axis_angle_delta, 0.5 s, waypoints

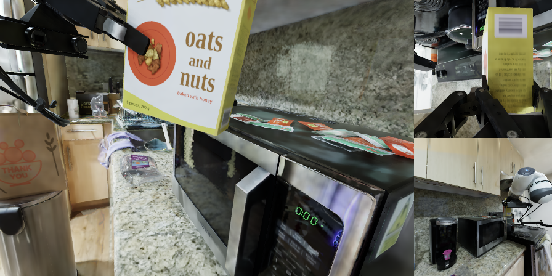R 461 -224 402, 37 -79 -48, 91 42 1, 45. Camera 315 -465 366, 70 66 -28, 70 -71 7

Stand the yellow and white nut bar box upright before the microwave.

position: -2.6 -0.7 -7.5; rotation: -0.50 -0.10 -0.86 7.7; gripper: 0.5
